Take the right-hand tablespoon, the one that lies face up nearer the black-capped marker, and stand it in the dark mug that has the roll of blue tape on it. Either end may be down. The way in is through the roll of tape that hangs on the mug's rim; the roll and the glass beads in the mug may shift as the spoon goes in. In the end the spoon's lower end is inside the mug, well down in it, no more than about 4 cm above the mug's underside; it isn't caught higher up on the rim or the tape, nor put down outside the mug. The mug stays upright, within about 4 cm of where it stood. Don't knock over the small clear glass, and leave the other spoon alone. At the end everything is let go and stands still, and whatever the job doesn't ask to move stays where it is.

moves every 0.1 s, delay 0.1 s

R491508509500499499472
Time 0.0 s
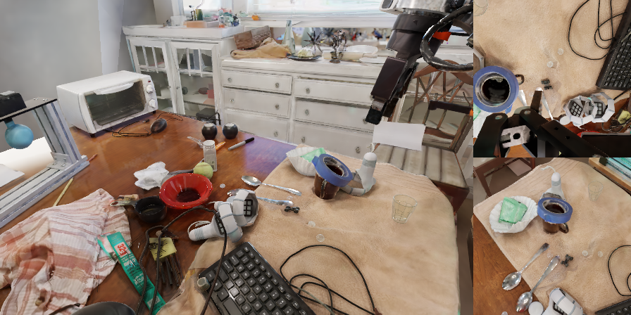C532 R562551357479597493435480427087e672462294

R482515519500498498472
R474521527501497498475
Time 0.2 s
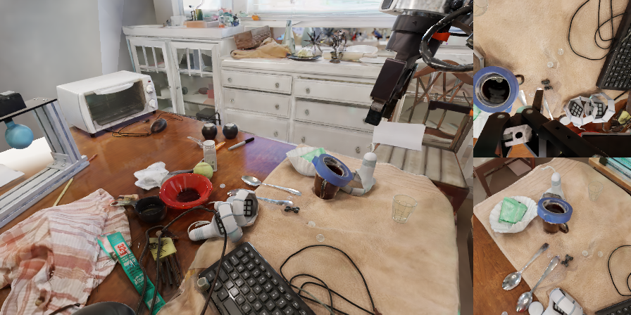C532 R561552357479598493435481427075e670461295

R468525533501496497485
R466527537501495497494
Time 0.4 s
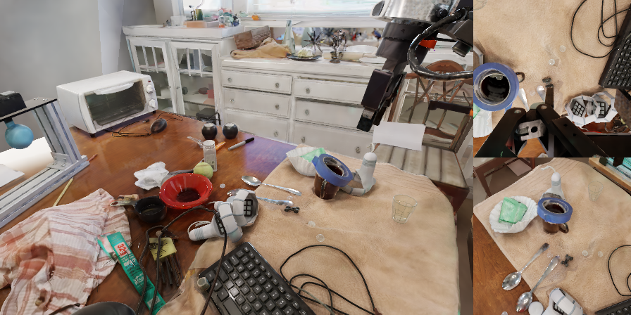C532 R558556361480598493435482426060e665459298

R465526538501495497500
R465526539501495497500
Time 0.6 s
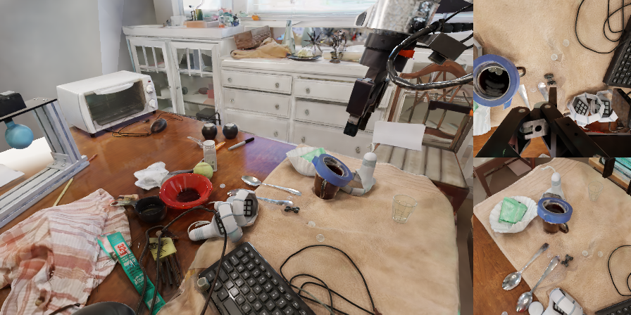C532 R554560365482598493436483425060e658458303

R464525538501494497500
R465525537501494497500
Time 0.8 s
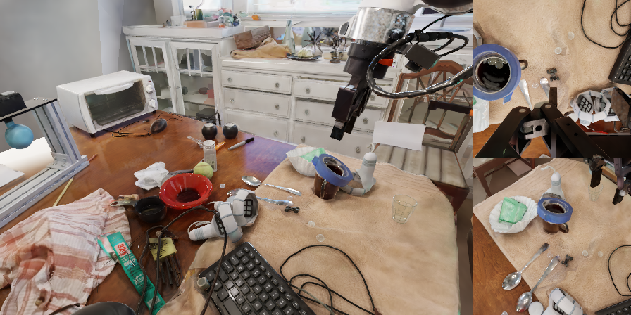C532 R550564370483598493437484424059e651457308

R464526537502494497500
R464526537502494497500
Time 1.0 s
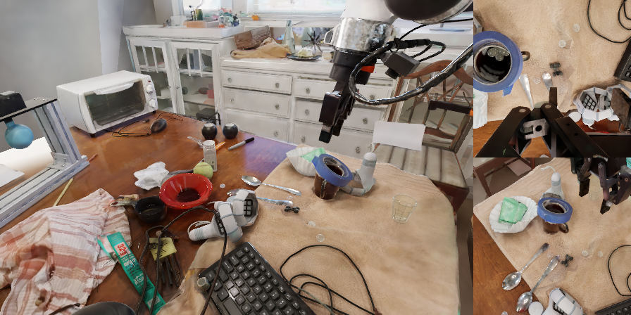C532 R546568374485599493439485422059e644457312

R465526537502494496500
R465527537502494496500
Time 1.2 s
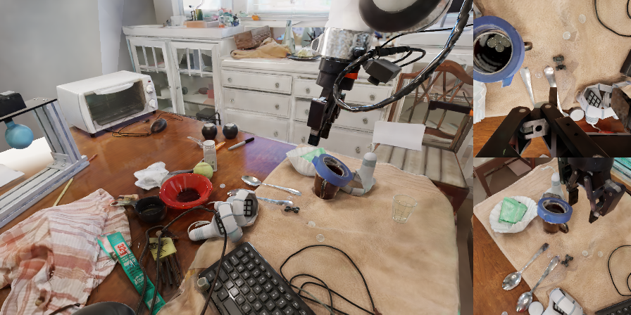C532 R542572378487599493440486421059e637458317

R465528538502494496500
R466528538502494496500
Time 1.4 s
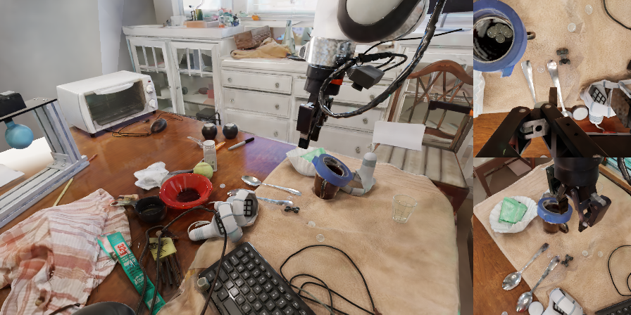C532 R537576383489599492442487420059e630460321

R467529538503494496500
R467530538503493496500
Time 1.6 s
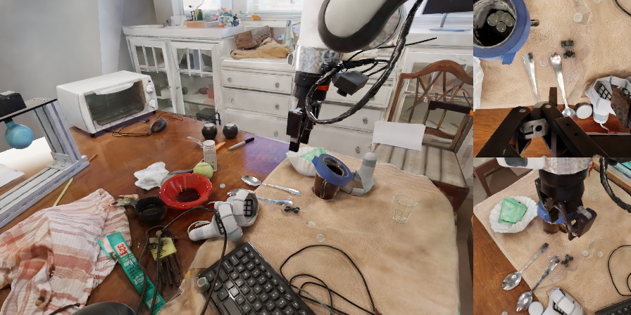C532 R533580387491599492443488419059e624462325

R468530538503493496500
R468531538503493496500
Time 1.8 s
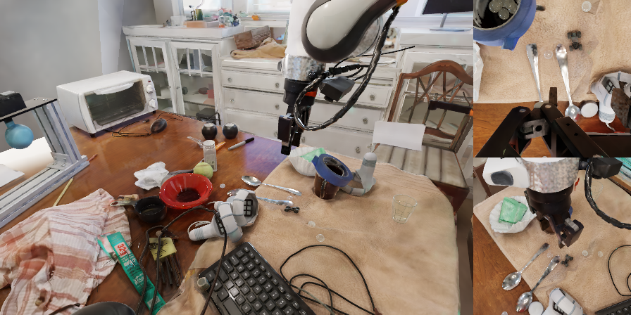C532 R529585391493599493445490417059e618466329

R468532538503493496500
R470532537502493495500
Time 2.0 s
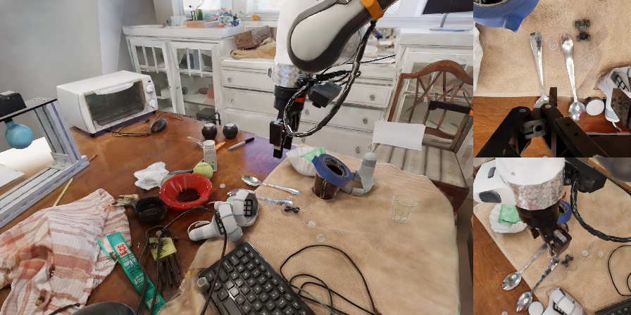C532 R525589395494600494447492416059e612469333

R471533536502492495500
R472534535502492494500
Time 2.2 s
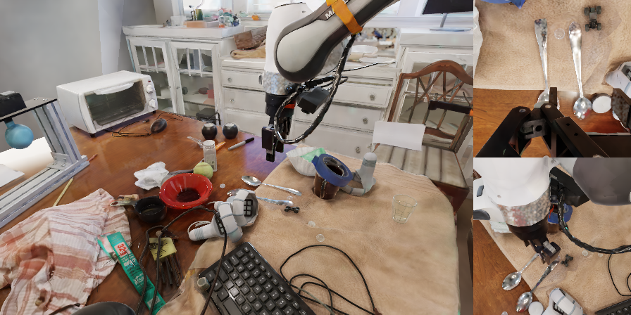C532 R521594399496600494449493414059e607474336

R473534534502491494500
R475536532502492494500
